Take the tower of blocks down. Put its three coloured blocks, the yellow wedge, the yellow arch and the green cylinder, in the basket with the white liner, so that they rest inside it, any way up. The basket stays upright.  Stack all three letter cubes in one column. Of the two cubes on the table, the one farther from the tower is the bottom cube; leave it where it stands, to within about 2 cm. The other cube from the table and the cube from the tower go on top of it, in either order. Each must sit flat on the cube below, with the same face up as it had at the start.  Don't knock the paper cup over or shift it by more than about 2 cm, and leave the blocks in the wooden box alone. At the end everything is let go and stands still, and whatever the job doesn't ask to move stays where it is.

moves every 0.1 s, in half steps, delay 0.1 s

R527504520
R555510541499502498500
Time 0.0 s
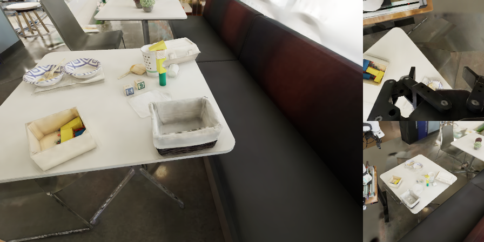C545 R357505332474597504416476548088e360437211

R599518565500506496500
R634526583496510493500
R654530596493514493500
R662532601493516493500
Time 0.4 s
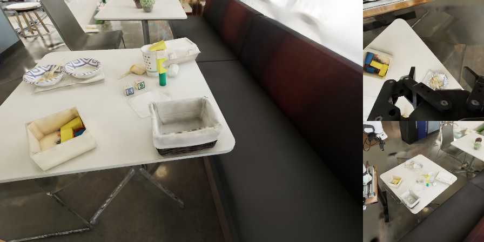C545 R371509340477597506418477553088e360432220

R662532605493518493500
R663532607492520491500
R663530607491522489500
R663530607489526490500
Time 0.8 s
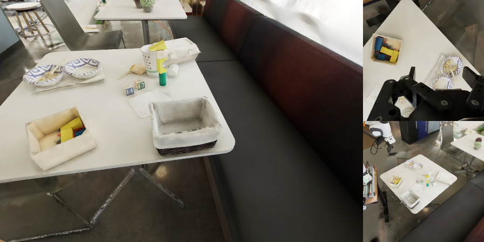C545 R394514354481598507425481563088e365425239

R662530608491528489471
R665532608491530489471
R665532608490530488473
R665532608490532488483
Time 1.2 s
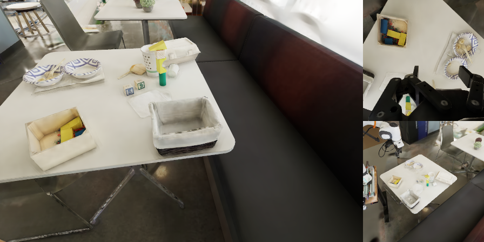C545 R416519367486599506433486573068e372423259

R665530608490532488492
R665530608491532489500
R664530604489530490500
R661530599487530491500
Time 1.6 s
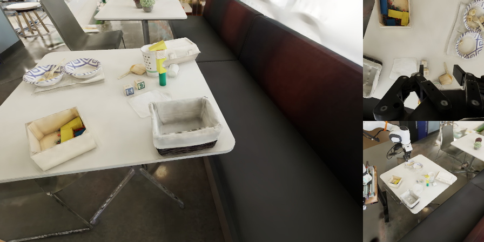C545 R438524381491599505444491583060e382427279

R661530599487530491500
R661530599486528493500
R657534601488526493500
R657538604488526493500
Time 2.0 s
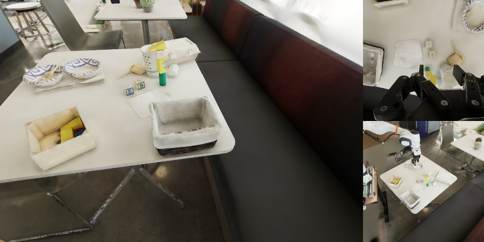C545 R459529394495600503456495590060e393438296

R641550597492522495500
R627558590493520497500
R599568577496516498500
R577574565499514498500
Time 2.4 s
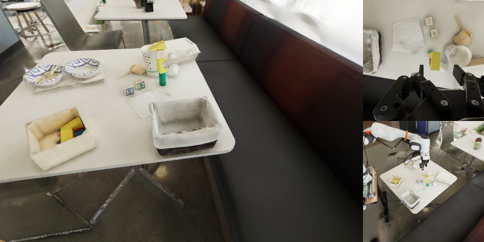C545 R478538405498600501465499593060e404454310

R549570547501512497500
R528562529502508496500
R515540519503506498500
R509522513503506498500
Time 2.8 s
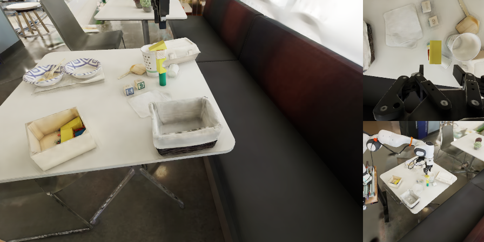C545 R483551409500600500467500594060e409465316

R499500506500504500500
R496488500497500499500
R496484500
R496484500
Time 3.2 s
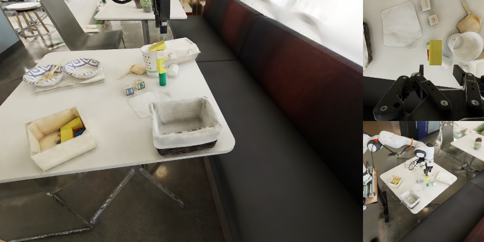C545 R483552410500600500467499595060e409466317

R496486498
R500486496
R500488496
R501488494
R500488496
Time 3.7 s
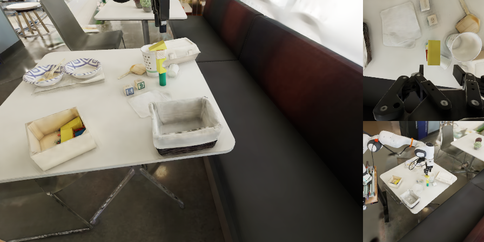C545 R483551410500600500467500594060e409466317

R500492496
R499496498
hold
hold
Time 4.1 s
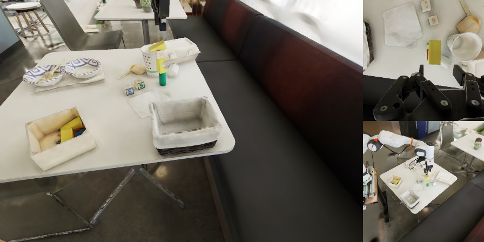C545 R483550410500600499467501594060e409466317

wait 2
R502524503502504499500
R503546508503506498500
R501568509503506498500
R501580509505506497500
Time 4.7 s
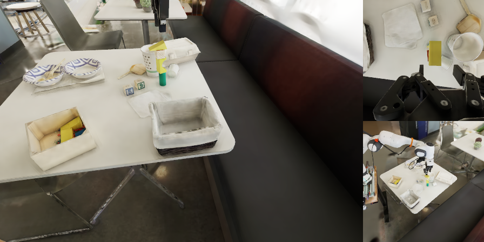C545 R483553410500600499469501595060e409467318

R499576510506504498500
R498566508506504498500
R500546507507502500500
R498530508507502500500
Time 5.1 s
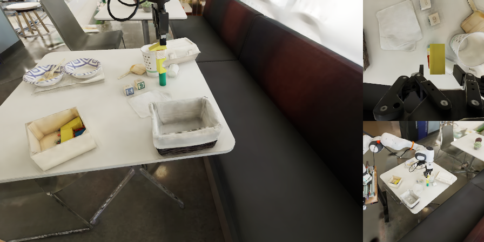C545 R483563410501600499471502596060e409469319

R498512504506500501500
R497502499503498501500
hold
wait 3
R496498498503498501460
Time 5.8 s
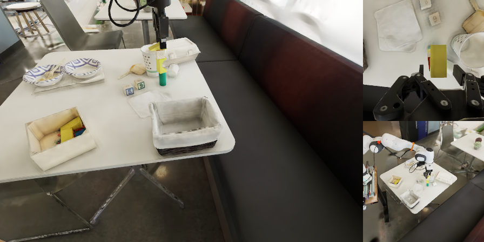C545 R483565410501600499471501596060e409470319

R496496498501498502460
R496496498501498502460
R496496498501498502460
R496494498501498502462
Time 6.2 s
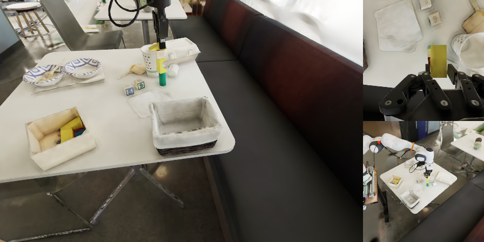C545 R483565410501600499471501596030e409470319

R496492498502498503471
R495468492500494504472
R494444487499490503472
R502428456499476503490
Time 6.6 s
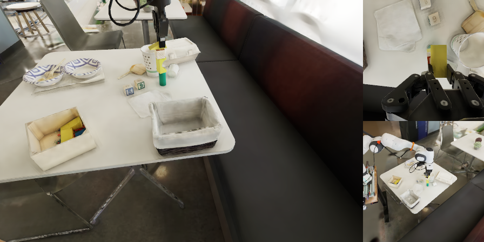C545 R483562410501600499469501595029e409468318

R512422423501464502490
R525448377501444502490
R534474342502428499490
R535506325501414497490
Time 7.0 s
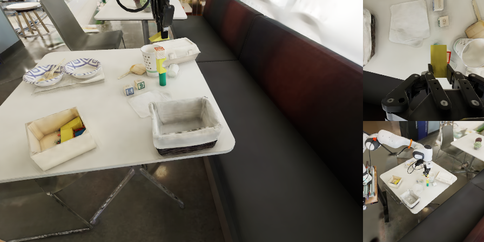C545 R487553399500600501448499585029e409459312

R529528322501404497490
R520538331499398498490
R516538340501394497490
R519538345500394496490
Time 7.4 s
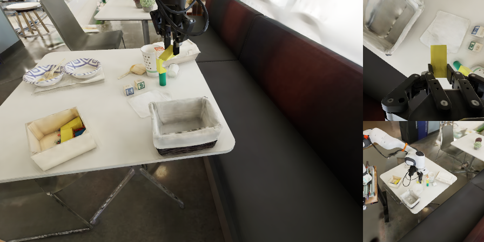C545 R495559372499600500414499552029e410449300

R522538346500394496490
R526552352501398494490
R529564360502404496490
R529588393502418496490
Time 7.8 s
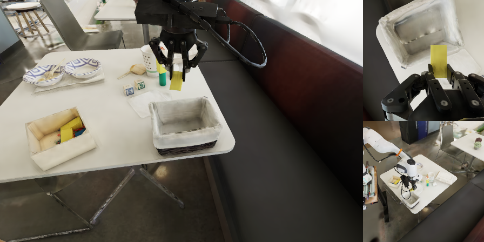C545 R499567349499600500400499503029e413445291

R530608424501432497490
R523616469501454494490
R523622502502472496490
R520612520502484496490
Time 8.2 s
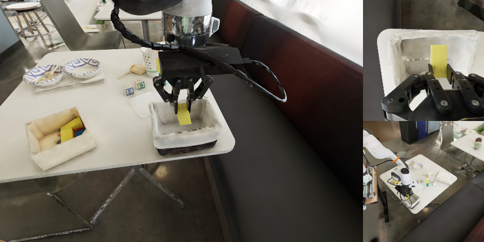C545 R501582337499600500403499478029e418447289

R524602527502490496490
R531580526502494496490
R534566523502496496490
R533548522502496496490
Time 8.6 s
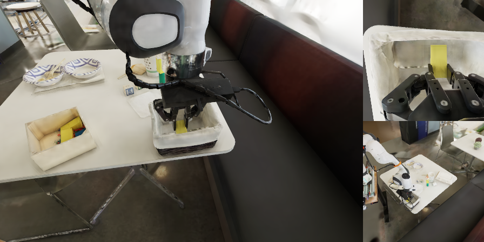C545 R500595338499600500403499475029e423454292

R530534521504496495490
R520520516502498496490
R509508511499500498490
R509504511
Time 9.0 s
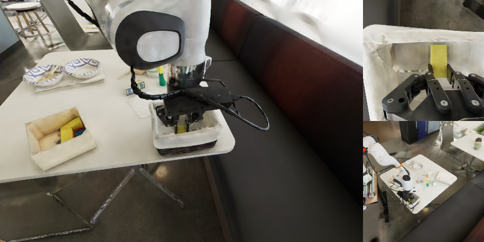C545 R501599338499600500403499475029e425457293

R509504511
R509504511
R509504511
R509504511
R510504508
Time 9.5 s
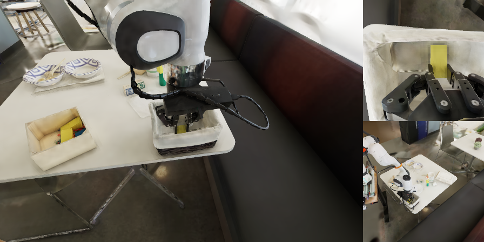C545 R501599338500600499403500474029e425457293

R509504506
R507504503
R504504500
hold
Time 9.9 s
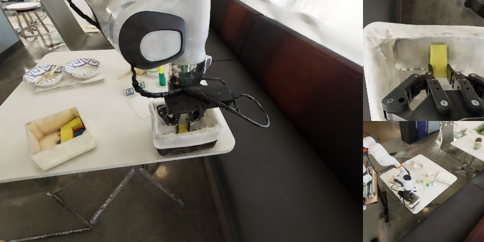C545 R502599339500600499403500475029e425458293

hold
hold
R497496499
R496496500
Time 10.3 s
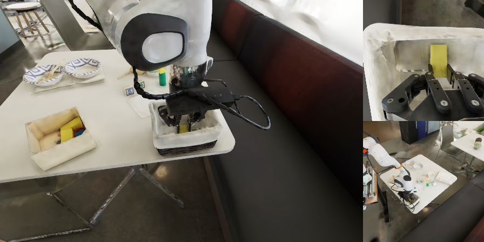C545 R503600339500600500403500475029e426458293

R497498499
hold
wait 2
R499498498500500500514
R500500500502500499514
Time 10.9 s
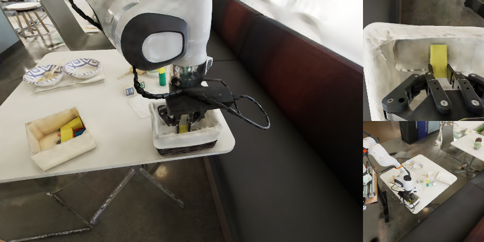C545 R502600339500600500403500475029e426458293

R499498498500500500514
R499498498500500500508
R491470494
R482442487499500503500
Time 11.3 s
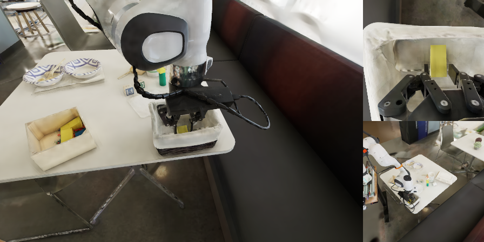C545 R502599339500600500403500475043e425457293

R480396491
R480358494498498501500
R474340531
R468340565497496499500
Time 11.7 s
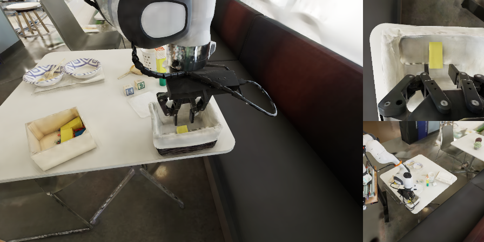C545 R503584340499600499403499475043e421451291

R453366601497494499500
R447392629497494499500
R452430647497494499517
R461456658497494499517
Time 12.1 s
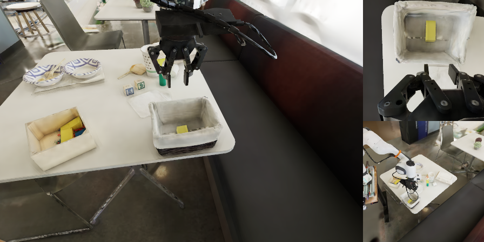C545 R496564357499600499404499471046e413445292

R467462659499494498514
R470464661499492498505
R472464660499494498500
R471464659499494498500
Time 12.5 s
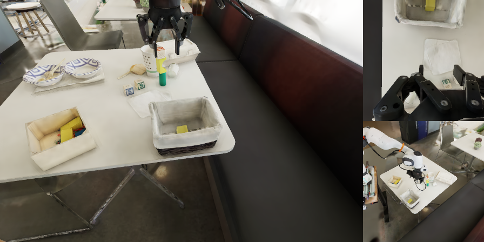C545 R488556379500600499406499467059e411448299

R472476653500494500500
R474488645
R481514626
R486536611499498498500
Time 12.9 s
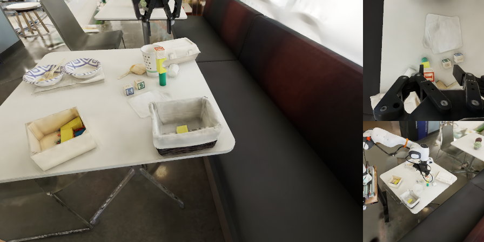C545 R482550399500600499407499464059e411455307

R498558587501498497500
R507568569504498495500
R510560548
R511548536505500497500
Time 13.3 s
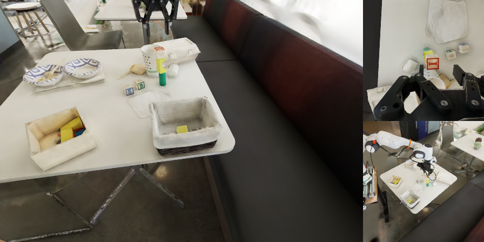C545 R481557407500600498407500463059e412463312

R506526520504498500500
R498510508
R497504507
R495504508
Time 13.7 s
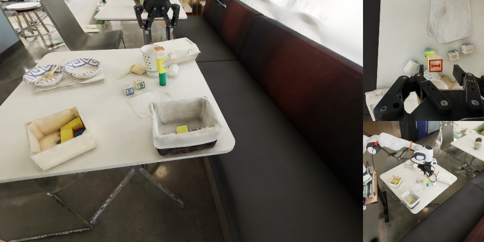C545 R482559407500600498407499464059e413465313

R495504510
R493504512
R493504512
R493504512
R491504508
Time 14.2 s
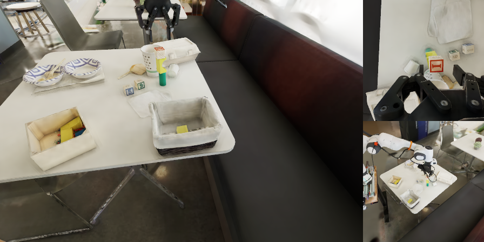C545 R482559408501600499407500464059e413465313

R492504505
R494502502
R496498498
R496496498
